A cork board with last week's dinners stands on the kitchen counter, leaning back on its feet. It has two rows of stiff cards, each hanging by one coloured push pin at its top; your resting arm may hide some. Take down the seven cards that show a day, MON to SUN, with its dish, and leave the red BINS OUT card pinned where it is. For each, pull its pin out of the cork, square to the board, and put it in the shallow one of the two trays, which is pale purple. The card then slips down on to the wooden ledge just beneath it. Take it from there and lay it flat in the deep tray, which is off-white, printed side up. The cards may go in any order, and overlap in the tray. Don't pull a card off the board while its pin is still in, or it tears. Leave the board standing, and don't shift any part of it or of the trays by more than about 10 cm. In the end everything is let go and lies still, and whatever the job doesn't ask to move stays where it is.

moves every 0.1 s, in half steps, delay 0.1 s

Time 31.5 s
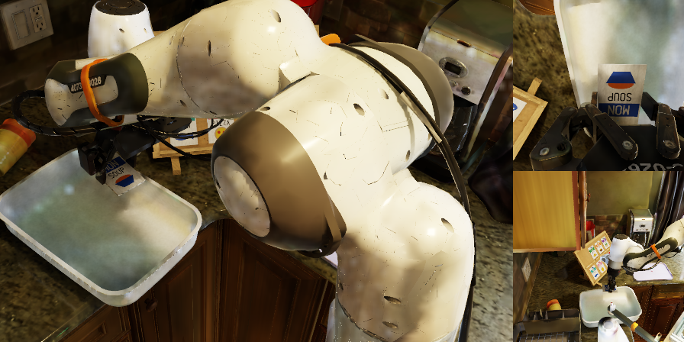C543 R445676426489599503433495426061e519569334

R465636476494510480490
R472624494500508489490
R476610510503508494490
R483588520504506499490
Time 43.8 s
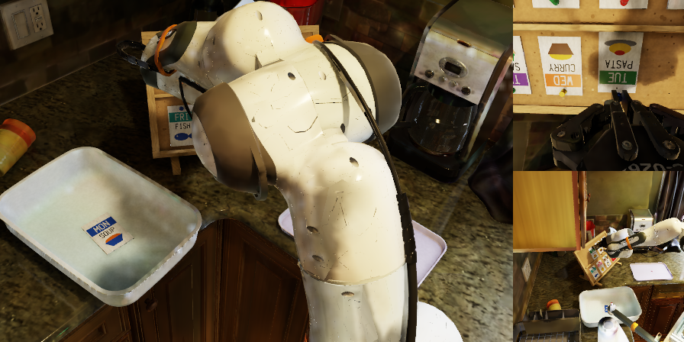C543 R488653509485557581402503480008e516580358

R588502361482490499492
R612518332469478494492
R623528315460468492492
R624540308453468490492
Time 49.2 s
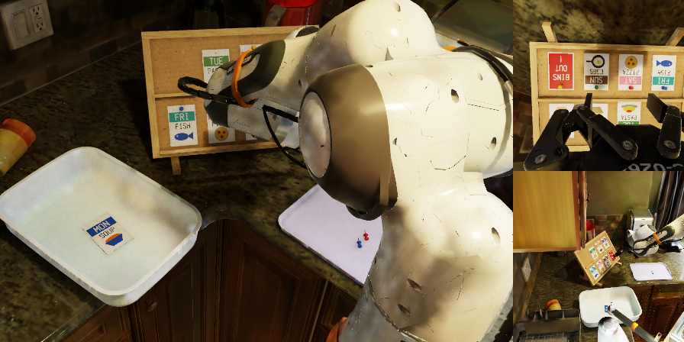C543 R509663476480575563404498473075e539566339

R425494609535510504500
R421500625531510506500
R412506641525508506500
R421524639516506504500
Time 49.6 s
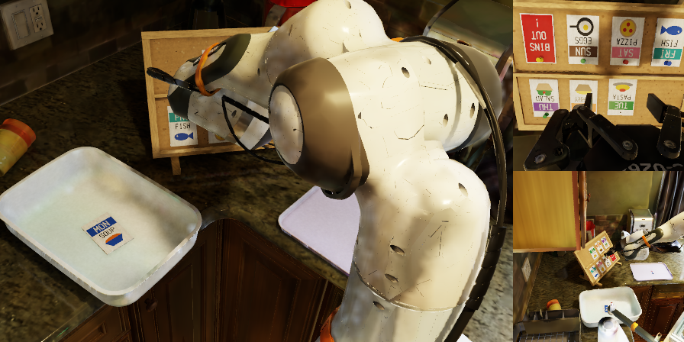C543 R498660489481563576403500476075e533571350

R432534633510502501500
R453538612507502499500
R468540592
R480532565
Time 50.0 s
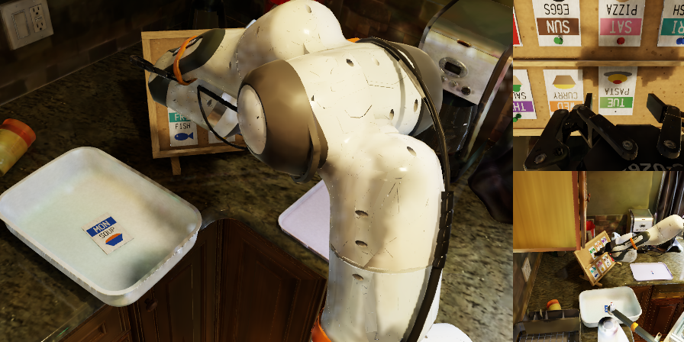C543 R490662502481559579403499477075e526578361

R484522541
R487512527
R489508517
R489508514
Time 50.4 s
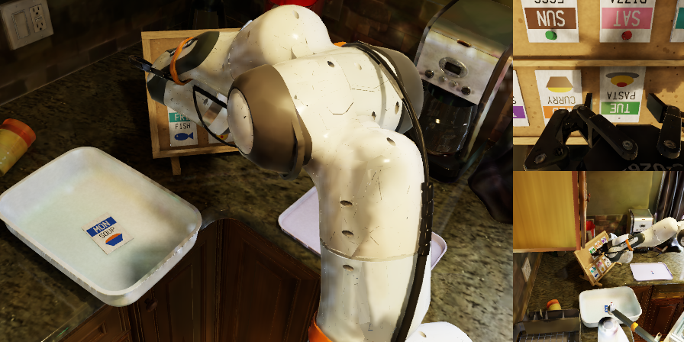C543 R488665508481558579402499478075e524583367

R489510511
R490512510
R493510507
R497506506
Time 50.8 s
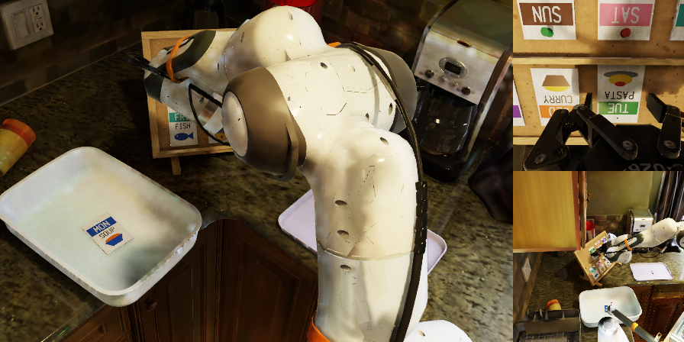C543 R487665509482558580403500477075e522584367

R501502504
hold
hold
hold
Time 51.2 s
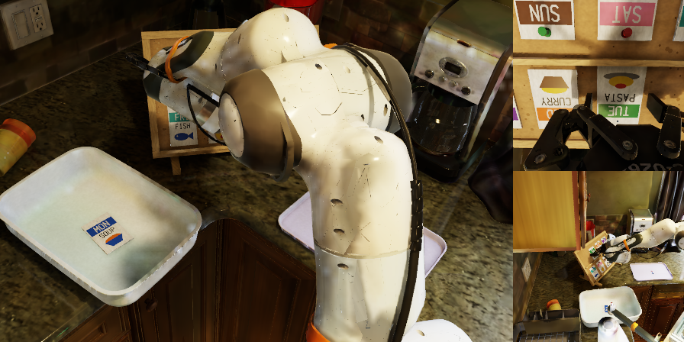C543 R487666511482558580403501477075e522585368

R501500496
R501500496
R501500496
R501500496
R501500496
R501500496
R501500496
R501500496
R501500496
R501500496
R500500494
R500500494
R500500494
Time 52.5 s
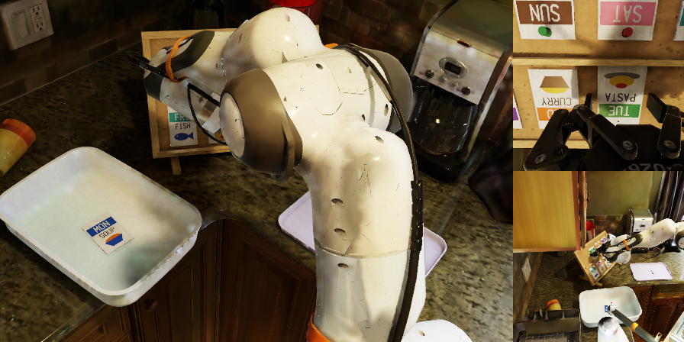C543 R487666511482558579403500477075e522585368

R501498496
R500498497
R501496499
hold
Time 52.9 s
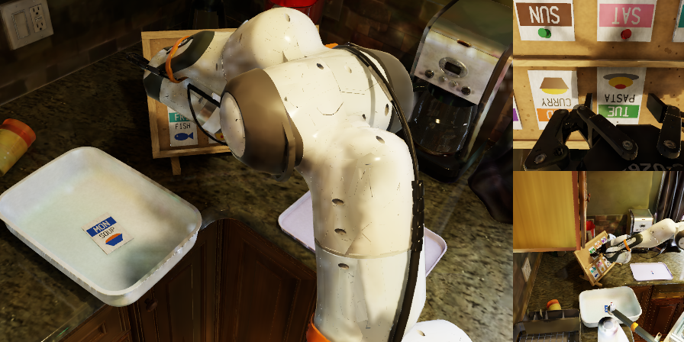C543 R487666510482558579403500477075e522585368

hold
hold
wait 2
R500500500500500500495
R500500500500500500495
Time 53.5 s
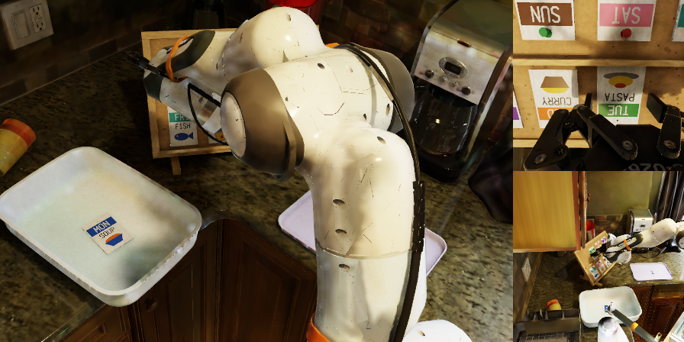C543 R487666510482558579403500477075e522585368

R500500500500500500491
R500500500500500500495
R500500500500500500489
R500500500500500500493
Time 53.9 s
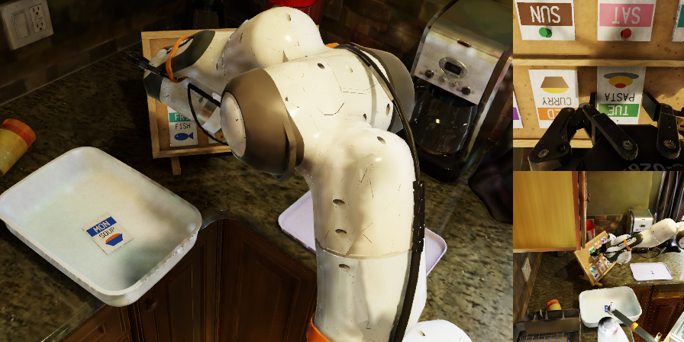C543 R487666510482558579403500477065e522585368

R500500500500500500460
R500500500500500500460
R500500500500500500460
R500500500500500500460
